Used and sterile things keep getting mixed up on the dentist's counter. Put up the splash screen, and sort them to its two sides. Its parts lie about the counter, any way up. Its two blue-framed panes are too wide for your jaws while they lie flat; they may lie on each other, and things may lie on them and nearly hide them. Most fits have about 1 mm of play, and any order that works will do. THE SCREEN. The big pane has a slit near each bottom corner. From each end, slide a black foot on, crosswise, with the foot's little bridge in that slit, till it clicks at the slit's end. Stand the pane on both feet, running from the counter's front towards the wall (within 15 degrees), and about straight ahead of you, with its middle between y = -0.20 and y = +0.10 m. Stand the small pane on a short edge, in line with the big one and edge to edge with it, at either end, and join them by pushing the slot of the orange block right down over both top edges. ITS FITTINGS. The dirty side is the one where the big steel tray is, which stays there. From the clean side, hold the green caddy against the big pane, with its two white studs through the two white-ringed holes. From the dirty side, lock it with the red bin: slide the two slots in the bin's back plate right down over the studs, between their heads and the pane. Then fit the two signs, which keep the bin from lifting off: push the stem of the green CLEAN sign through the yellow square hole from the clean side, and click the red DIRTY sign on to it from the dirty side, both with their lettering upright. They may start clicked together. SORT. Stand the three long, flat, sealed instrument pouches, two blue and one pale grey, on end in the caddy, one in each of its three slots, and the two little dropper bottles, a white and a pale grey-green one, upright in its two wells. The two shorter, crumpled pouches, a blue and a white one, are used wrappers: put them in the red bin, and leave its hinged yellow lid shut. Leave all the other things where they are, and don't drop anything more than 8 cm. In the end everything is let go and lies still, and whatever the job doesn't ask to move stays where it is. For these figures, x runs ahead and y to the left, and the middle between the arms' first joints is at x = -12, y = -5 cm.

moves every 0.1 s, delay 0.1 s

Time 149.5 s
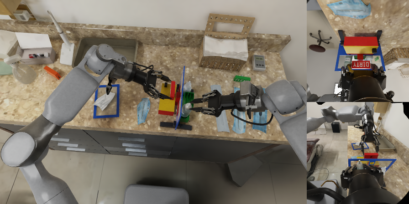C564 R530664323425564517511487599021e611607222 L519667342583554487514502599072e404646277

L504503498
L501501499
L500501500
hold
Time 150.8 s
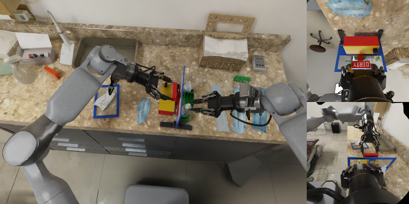C564 R530666323424563517511486598021e612609223 L520668341583554486515502599072e405646278

R500506500497499500490
R500507502495499500490
R500507504495500500490
R500506503496500500490
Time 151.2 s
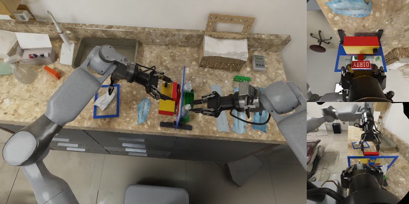C564 R531668324423563514511490599021e612609225 L520668341583554486515502599072e405646278

R500507503496500500490
R500508504495500500490
R500506503497500500490
R500506502498500500490
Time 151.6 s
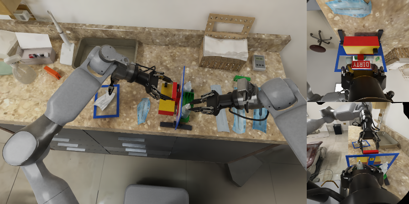C564 R531670325423563511511496599021e610609229 L520668341583554486515502599072e405646278

R499507501497499500490
R499508501497499500490
R499508501
R499508500
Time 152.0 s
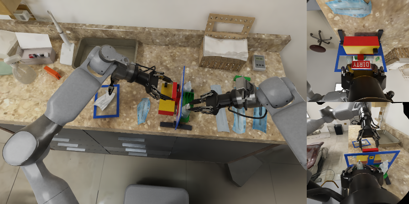C564 R531673326423563509510499599021e610610231 L520668341583554486515502599072e405646278

R499508499
R500506499499500499518
R500504499499500499518e504504501
R500503499499500500515e504504500
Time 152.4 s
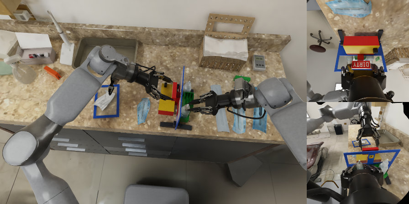C564 R530674326423563509510498599028e610610232 L520668341583554486515502599072e405646278

R500502499500500500505
R500503499
R500502499
R500502499
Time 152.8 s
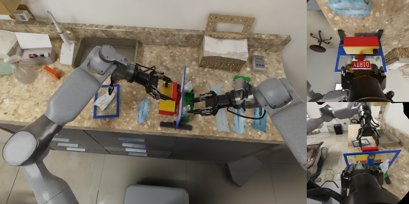C564 R531675326423563509510498599038e611611231 L520668341583554486515502599072e405646278

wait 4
R513490498
R526479497
R533477504501505501500
R533484508501508501500
R531497513502513501506
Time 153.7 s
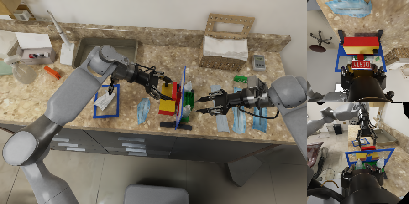C564 R540669325423563511513499599038e614612227 L520668341583554486515502599072e405646278

R530505519502518502506e520513478
R527512516501519502509e521515477
R526513516501519502506
R525512516502519501508
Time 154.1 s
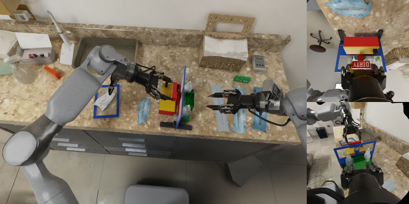C564 R553672333428562532538497592046e620616219 L520668341583554486515502599072e405646278

R526512516502519502506
R525512515501518502508
R526513516501519502506
R526512516502519502508
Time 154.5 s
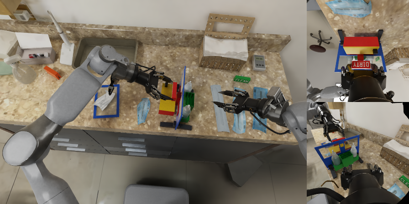C564 R565677342439559553563495578055e625620211 L520668341583554486515502599072e405646278

R525513516501519502506
R525513516501519502508
R525512516501518501506e507510495
R525513516501519501508
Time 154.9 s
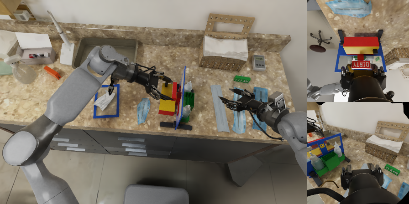C564 R577682350456557569583495556063e627623208 L520668341583554486515502599072e405646278

R525513517502519502506
R524514516502518502508
R525514516501519502506
R524513516501519502508
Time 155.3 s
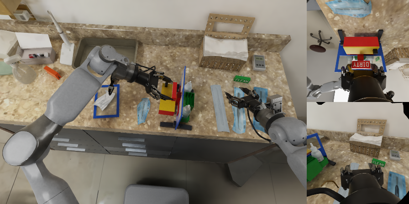C564 R590687357477554581595496530072e629626209 L520668341583554486515502599072e405646278

R524513517501518501506
R513508510501510500500
R512507509501509501506
R516507511501512501505
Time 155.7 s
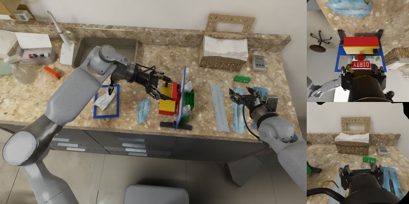C564 R598692363495553585600497508080e628625214 L520668341583554486515502599072e405646278

R516508511500511500500
R509502508501506500500
R509502507501506501505
R510503506501507501505
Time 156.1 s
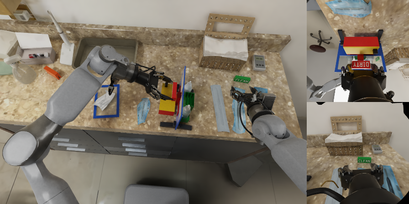C564 R604694366505552585600498495084e626624219 L520668341583554486515502599072e405646278

R509502506501506500500
R508501506501505500500
R507501505501504500500
R507501505500504501500
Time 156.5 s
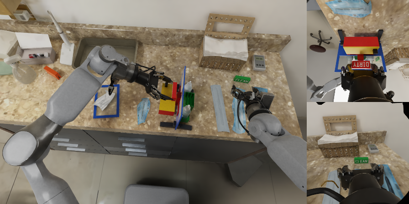C564 R607696368511552585599498488087e625623223 L520668341583554486515502599072e405646278

R507501505500504501500
R507500505501504500500
R504500503501503500500
R501499502
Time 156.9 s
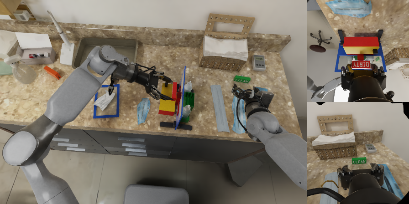C564 R609697369516551584598499482087e624623225 L520668341583554486515502599072e405646278

R501498501
R501498501
R501498501
R502498501
R501498501
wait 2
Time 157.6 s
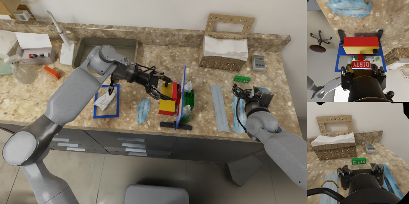C564 R610697370516551584598499482087e624623226 L520668341583554486515502599072e405646278

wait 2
R502505509
R504509517
R505511517
R504509514
R503507511
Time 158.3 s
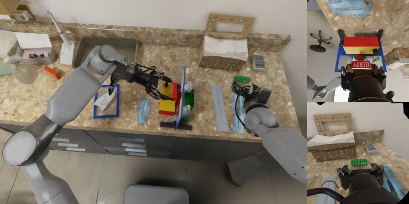C564 R611700375517551584598499481087e622624231 L520668341583554486515502599072e405646278

R502505509
R502504507
R501504507
R501505506
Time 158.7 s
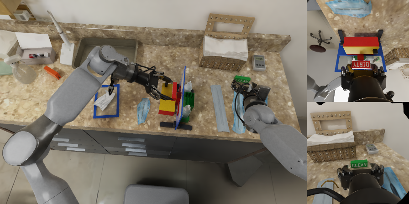C564 R612701379517551584598499481087e621625235 L520668341583554486515502599072e405646278

R501504506
R501504506
R500503504
R500501502500500500460
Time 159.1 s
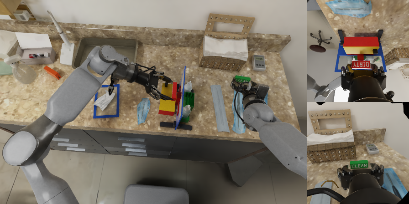C564 R613703381517551584598499481087e620625237 L520668341583554486515502599072e405646278

R499500500500500500460
R499500500500500500460
R499501500500500500460
R499501500500499500460
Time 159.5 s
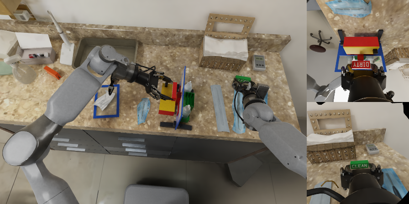C564 R613703381517551584598499481072e620625237 L520668341583554486515502599072e405646278

R499501500500500500460
hold
hold
hold
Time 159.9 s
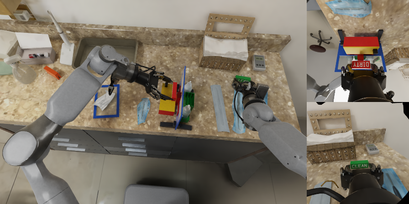C564 R613703381517551584598499481072e620625237 L520668341583554486515502599072e405646278

hold
R499485500
R499470499
R500473501
R495474499501496500490
R491472494500493500490
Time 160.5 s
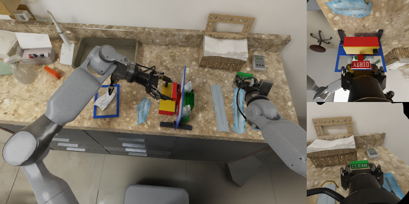C564 R612695381516551585598499482072e619623235 L520668341583554486515502599072e405646278

R493469495501494500490
R489474493500492500490
R485475490500489500490
R483470489501488500490e511504478
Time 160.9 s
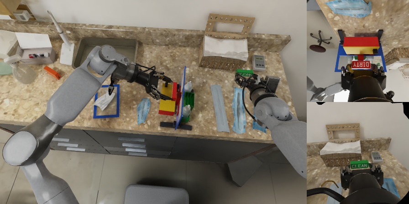C564 R606685379507551585600498493072e621620228 L520668341583554486515502599072e405646278

R491482493501493501490e508505487
R487484492501492501490
R480482487500486500490
R484482490500489501490 Le502494500
